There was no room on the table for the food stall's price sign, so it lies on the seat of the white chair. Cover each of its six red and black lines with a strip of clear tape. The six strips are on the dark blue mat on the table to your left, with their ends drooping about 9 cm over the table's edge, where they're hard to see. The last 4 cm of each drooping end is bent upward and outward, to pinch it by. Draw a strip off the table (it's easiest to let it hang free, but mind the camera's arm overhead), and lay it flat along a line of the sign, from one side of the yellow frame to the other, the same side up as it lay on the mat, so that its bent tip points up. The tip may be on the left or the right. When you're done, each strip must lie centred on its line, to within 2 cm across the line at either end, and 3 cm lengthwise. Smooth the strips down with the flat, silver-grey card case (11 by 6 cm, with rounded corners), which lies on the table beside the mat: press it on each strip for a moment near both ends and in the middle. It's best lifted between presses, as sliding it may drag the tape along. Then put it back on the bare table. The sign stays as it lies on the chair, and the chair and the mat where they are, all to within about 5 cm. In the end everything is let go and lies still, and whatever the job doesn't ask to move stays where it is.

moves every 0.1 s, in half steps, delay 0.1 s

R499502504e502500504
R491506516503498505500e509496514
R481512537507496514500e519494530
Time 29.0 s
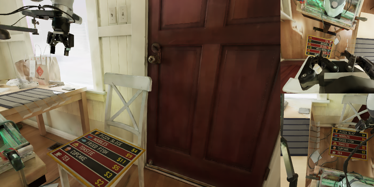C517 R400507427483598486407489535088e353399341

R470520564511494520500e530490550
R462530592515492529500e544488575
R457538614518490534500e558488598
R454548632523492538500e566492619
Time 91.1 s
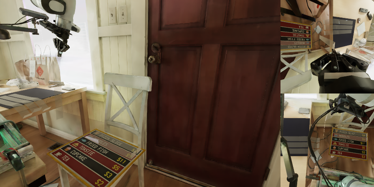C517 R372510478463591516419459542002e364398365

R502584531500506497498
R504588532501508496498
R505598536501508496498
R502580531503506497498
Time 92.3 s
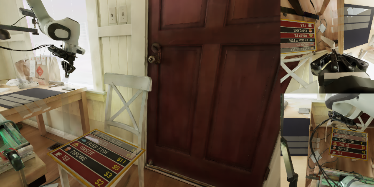C517 R377544482469594513420467550002e370404389

R541580501502502494498
R548580497502502494498
R556586490501500493498
R546572493502500494498
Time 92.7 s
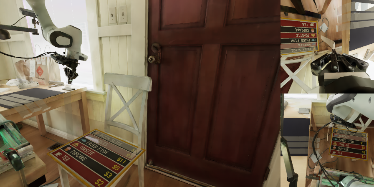C517 R382554479471595512419469551002e373408395

R549572489502500494498
R554574486501500493498
R561580479501500493498
R553566485501500493498
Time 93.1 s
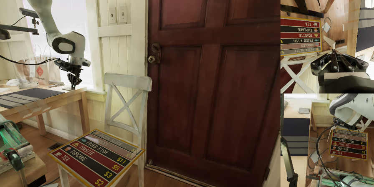C517 R388563476473596511419472551002e376411400

R555570482501500493498
R558572479502498491498
R563578473502498491498
R552566479501498493498
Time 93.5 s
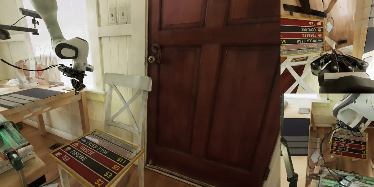C517 R395571471475596510419474552002e380415404

R555570476501498493498
R559572477499498492498
R565580471501500490498
R554568478501500490498
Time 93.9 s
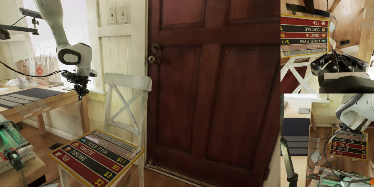C517 R402579467477597509418476552002e384420408

R556572475499498492498
R558574473499498492498
R566580470501498490498
R556568475501498490498
